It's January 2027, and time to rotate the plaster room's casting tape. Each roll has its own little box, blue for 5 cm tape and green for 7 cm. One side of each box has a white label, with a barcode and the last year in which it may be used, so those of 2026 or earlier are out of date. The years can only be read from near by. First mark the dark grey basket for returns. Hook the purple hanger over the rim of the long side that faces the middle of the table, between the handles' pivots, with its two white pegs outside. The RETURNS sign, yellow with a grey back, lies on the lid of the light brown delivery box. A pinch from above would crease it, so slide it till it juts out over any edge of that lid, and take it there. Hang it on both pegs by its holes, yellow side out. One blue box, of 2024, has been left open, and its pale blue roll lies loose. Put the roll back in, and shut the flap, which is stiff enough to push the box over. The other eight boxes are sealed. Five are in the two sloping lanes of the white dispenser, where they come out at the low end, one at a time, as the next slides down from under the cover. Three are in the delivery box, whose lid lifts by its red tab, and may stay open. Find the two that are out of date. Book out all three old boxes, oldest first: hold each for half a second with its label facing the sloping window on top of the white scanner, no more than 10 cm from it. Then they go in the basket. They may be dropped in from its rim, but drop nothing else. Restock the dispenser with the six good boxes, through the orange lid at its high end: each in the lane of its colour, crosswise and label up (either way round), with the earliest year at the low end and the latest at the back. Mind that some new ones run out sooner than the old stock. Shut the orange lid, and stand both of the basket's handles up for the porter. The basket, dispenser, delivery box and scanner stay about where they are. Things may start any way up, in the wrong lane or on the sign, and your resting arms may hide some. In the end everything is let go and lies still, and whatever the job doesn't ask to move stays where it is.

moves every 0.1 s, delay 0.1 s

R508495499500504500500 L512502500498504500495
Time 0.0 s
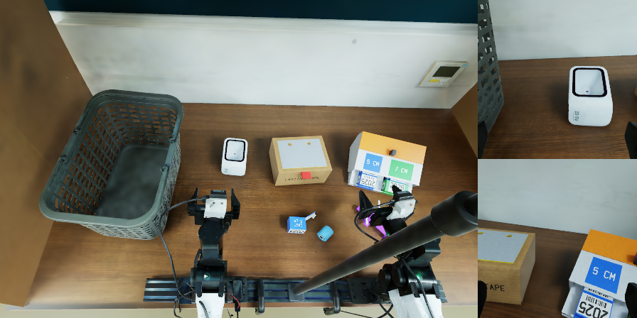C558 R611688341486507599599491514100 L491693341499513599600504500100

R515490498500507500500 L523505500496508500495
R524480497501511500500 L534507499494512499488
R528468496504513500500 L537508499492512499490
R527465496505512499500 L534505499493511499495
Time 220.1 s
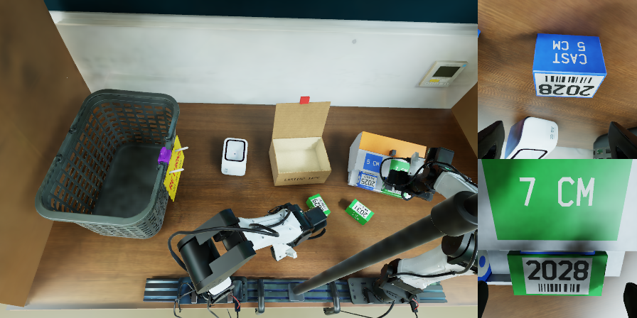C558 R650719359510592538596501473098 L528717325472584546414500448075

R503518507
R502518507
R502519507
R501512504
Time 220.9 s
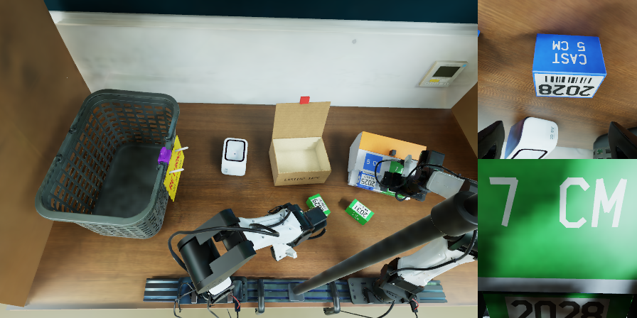C558 R650728362509592538597501474095 L528717325472584546414500448075

R501499501501500499490
R501499500500500500490
R501499500500500500490
R501498501500500500490
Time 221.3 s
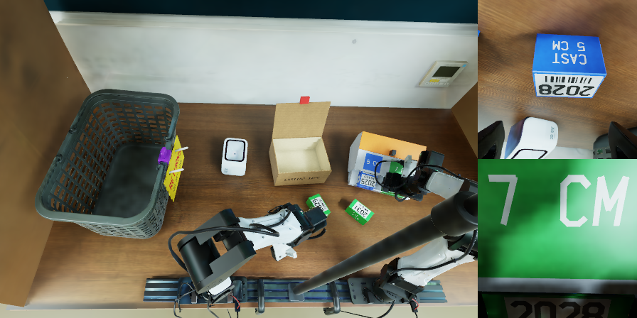C558 R650729363510592538597501474080 L528717325472584546414500448075

R501498501500500500490
R501498501501500500495
R501498501501500500495
R501494501500500500495
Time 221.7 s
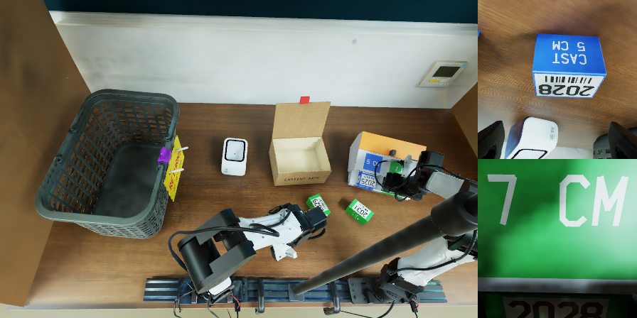C558 R650729362510592538597501474078 L528717325472584546414500448075

R501490501500500500505
R502482498
R503475496502501499500
R501467492
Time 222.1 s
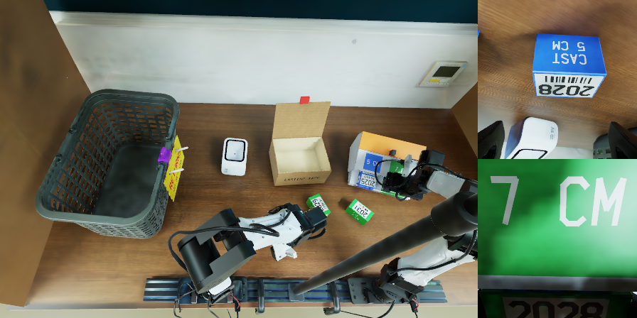C558 R650728362509592537597501474078 L528717325472584546414500448075

R500462490503501499500
R502470494503501499500
R504479500503501499500
R507484506505501498500
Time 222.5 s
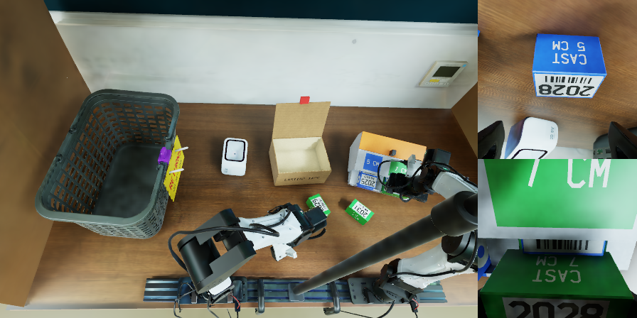C558 R648721357508594534597501475078 L528717325472584546414500448075

R507484507505501498500
R507483508505502498500
R507483508505502498500
R507484508505501498500
R506486508505501498500
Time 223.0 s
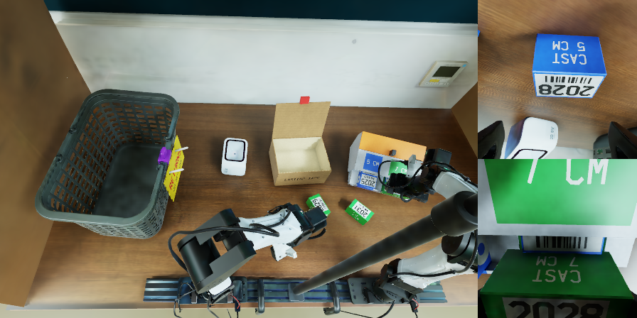C558 R648721357508594534597501474078 L528717325472584546414500448075

R505489507504501498500
R503493505503501499500
R502494505
R502496504
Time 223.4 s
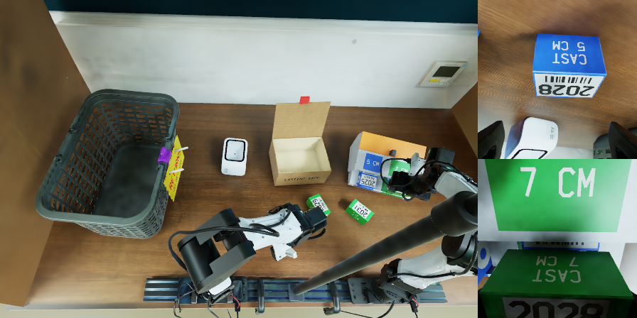C558 R649718358509592537597501474078 L528717325472584546414500448075

R500502499
R498509494497500501500
R497510494497500501500
R497510494497500501500
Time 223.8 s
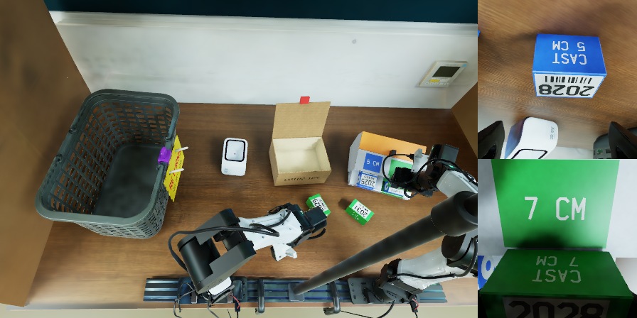C558 R650715360511591541597500474078 L528717325472584546414500448075

R498510494497500501500
R498509494497500501500
R498508495497500501500
R498507496
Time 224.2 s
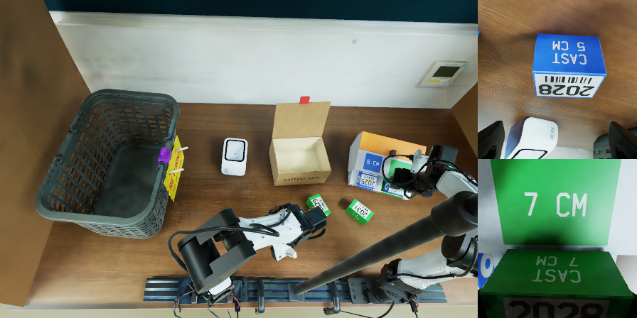C558 R650716360511591540597500474078 L528717325472584546414500448075

R499506497
R499505497
R500503499
R500502499
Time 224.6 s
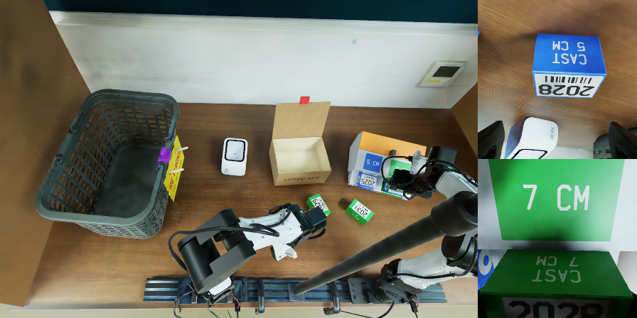C558 R650717359510592539597500474078 L528717325472584546414500448075

hold
hold
hold
R506503492496500501500
R513505485492499502500
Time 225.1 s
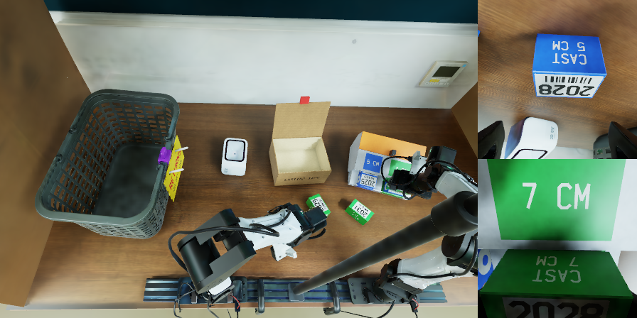C558 R650717359510592538596500474078 L528717325472584546414500448075

R523506478488499503500
R529501481488497502500
R527498488491496500500
R528499487491495500500
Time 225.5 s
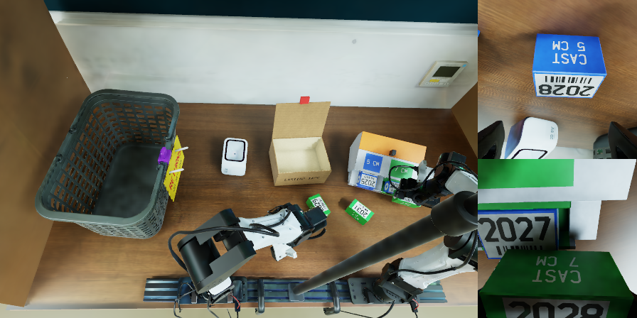C558 R655722349504597522596503471078 L528717325472584546414500448075

R531501481488495500500
R531501482488495500500
R531501484489494499500
R531501485490494499500
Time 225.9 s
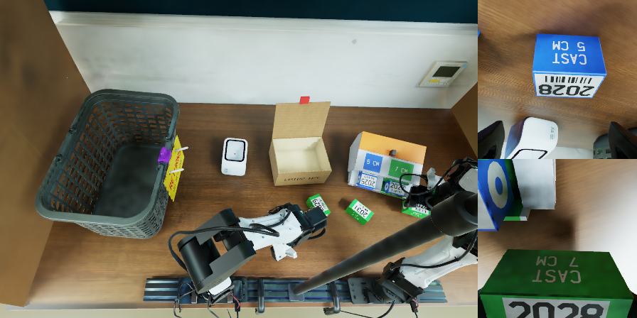C558 R662724341499600509596504471078 L528717325472584546414500448075

R526503487492495499500
R522505490493495498500
R514507497496496498500
R511509501498496498500
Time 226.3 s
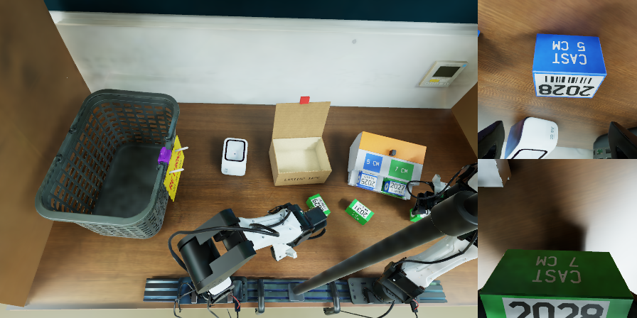C558 R669728335496600497596503474078 L528717325472584546414500448075

R508508503500497498500
R508508503501498498500
R505508501
R503510499
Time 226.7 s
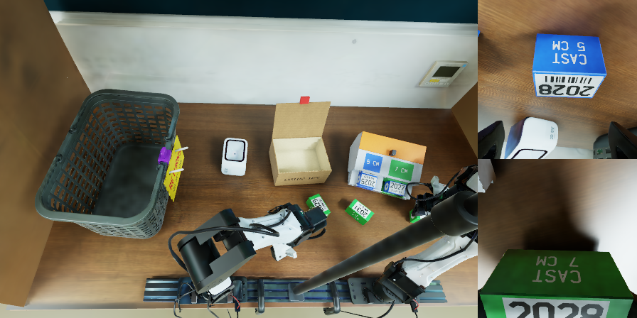C558 R670730336497600497597502475078 L528717325472584546414500448075

R501508498
R501504498
R501502498
R501501499
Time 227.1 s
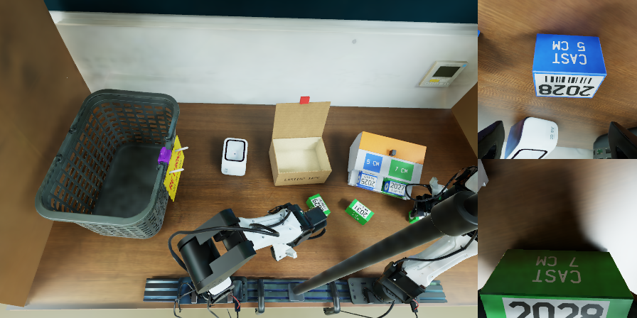C558 R670732336497600497597502475078 L528717325472584546414500448075

R501501499499499499519
R502501499499499499519
R501501499500499499511
hold
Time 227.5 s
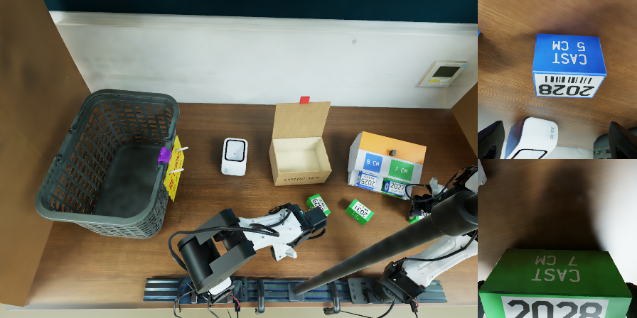C558 R671732335497600497597502476096 L528717325472584546414500448075

hold
hold
R500493499
R500486500
R501480501
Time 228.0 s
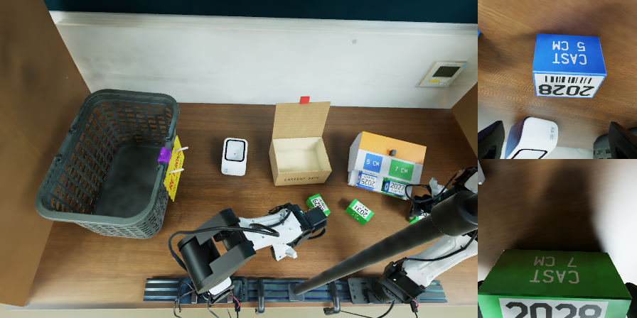C558 R671733335498600497597501477096 L528717325472584546414500448075

R503474504
R507463509504500497500
R509455510505500496500
R509452511505500495500
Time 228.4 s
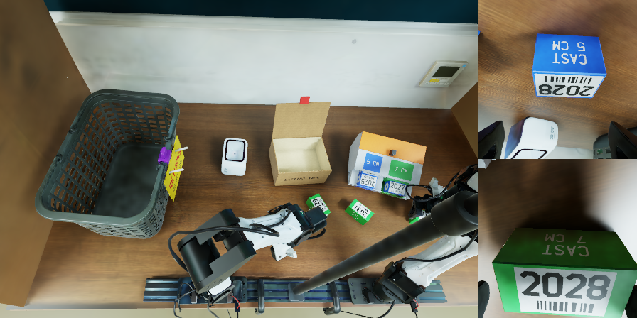C558 R669728333494600492597504476096 L528717325472584546414500448075

R508453510505500495500
R507466509505500496500
R506476508505500496500
R504484506504500497500
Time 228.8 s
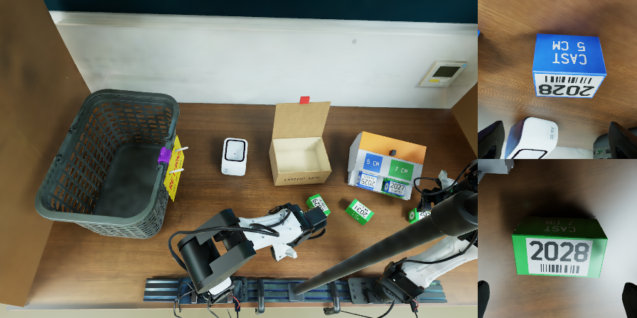C558 R670719334495600494597503477096 L528717325472584546414500448075

R504485506504500497500
R504485506504500497500
R504485506504500497500
R503487505503500498500
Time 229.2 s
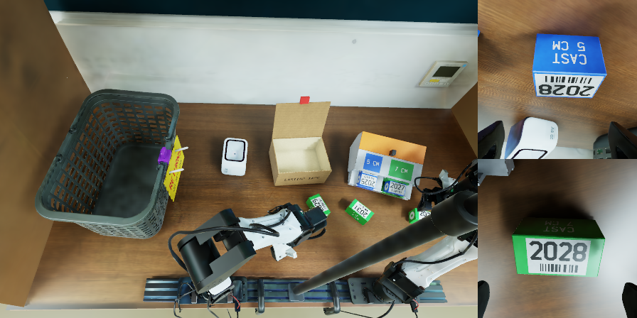C558 R670718335496600495597502477096 L528717325472584546414500448075

R502491504
R500497502
hold
hold
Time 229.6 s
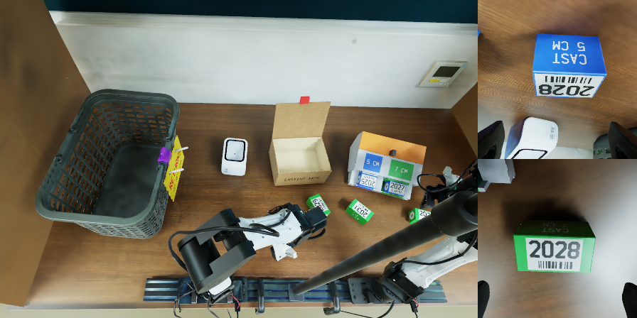C558 R671715336498600496597501477096 L528717325472584546414500448075

hold
R493497510504500499492
R486493520509500498492
R479490529513500497480
R472491535516501498483
R469496531514503501492
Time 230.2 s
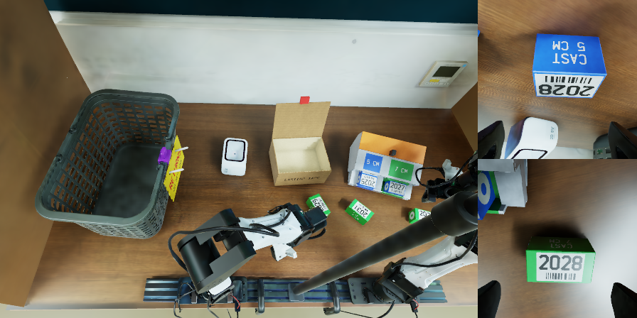C558 R670712341504600504598497479080 L528717325472584546414500448075

R468497530514504502483
R468497530514504502483
R468496530515504502492
R469496530515504502490
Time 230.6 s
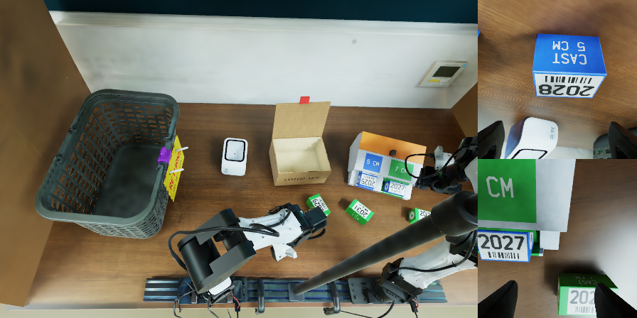C558 R662707355510596525598496479056 L528717325472584546414500448075

R469497530515504502490
R469498529514504503500
R470499527513504503500
R473500524511504503500
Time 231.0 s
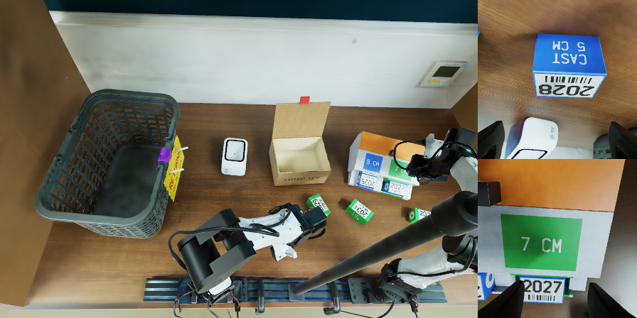C558 R656703366513590542597496478047 L528717325472584546414500448075

R477501519509504502500
R481503514507504502500
R487506508504504502500
R490506506503504501500
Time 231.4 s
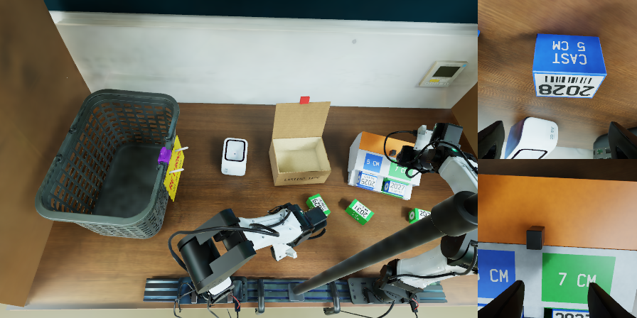C558 R648699376513582555597499478047 L528717325472584546414500448075

R491507505503504500500
R491507505503503500500
R492507503502503501500
R494507502501503501500
